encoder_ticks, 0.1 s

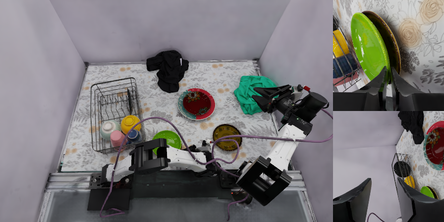R joints -43 60 49 -14 -68 64, 284 -335 308, 88 45 -17, -13 -13 -98, 42. L joints -87 131 93 -74 -48 -43, 126 -11 37, 72 30 -62, -46 -46 -76, 5. Camera -181 17 960, 51 2 -86, 0 -100 -3
1562,2733,2607,1885,1277,2777,42,1053,3541,3106,1205,1504,1555,5

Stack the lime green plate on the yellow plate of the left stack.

1562,2733,2607,1885,1277,2777,42,1054,3533,3104,1212,1509,1558,0
